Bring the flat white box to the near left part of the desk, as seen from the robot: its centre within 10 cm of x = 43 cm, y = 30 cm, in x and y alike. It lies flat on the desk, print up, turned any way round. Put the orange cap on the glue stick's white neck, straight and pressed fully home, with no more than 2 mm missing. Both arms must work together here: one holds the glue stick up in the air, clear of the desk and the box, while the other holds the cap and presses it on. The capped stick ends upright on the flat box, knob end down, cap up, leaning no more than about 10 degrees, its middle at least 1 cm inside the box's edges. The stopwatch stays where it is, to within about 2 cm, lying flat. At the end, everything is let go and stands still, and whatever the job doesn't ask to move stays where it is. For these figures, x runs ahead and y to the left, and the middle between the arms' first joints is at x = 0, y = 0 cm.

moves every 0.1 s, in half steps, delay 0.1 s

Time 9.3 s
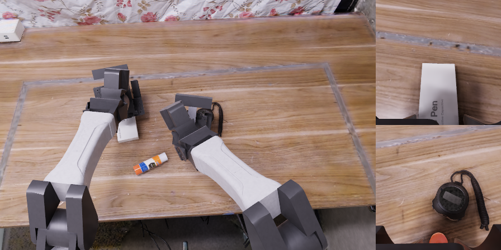C561 R502689345514572568599496483049 L448686366485573566597499523073

R498494502 L500494500
R498494502
R498494502
R498494502
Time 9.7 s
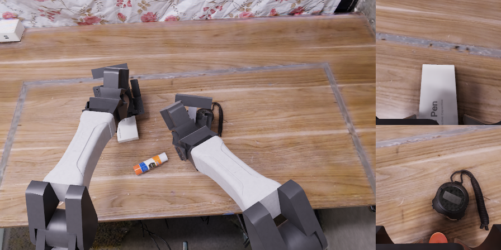C561 R502689345514572568599496483049 L448685366485573567597499523073

R498494502
R498494502
R500494502502500500460 L500502498500500500460
R500494502502500500460 L500502498500500500460
R500496502502500500465 L500502498500500500460
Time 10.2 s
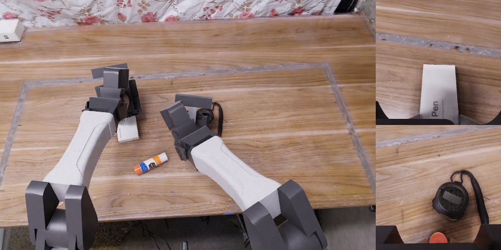C561 R502689345514572568599496483024 L448685366485573567597499523049

R500494502502500500477 L500502502500500500460
R500496502502500500477 L500502502500500500460
R500496502502500500477 L500502502500500500460
R500496502
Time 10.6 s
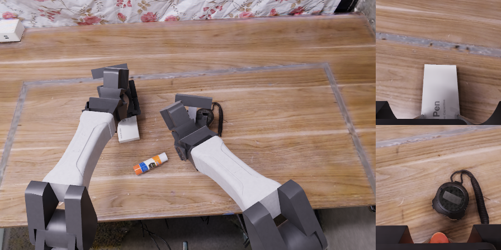C561 R502689345514572568599496483024 L448685365485573567597499523049

R500496502
R500496502
R500496502
R500496502
R500496502
R500496502
R500496502
R500496502
R500496502
R500496502
R500496502
R500496502
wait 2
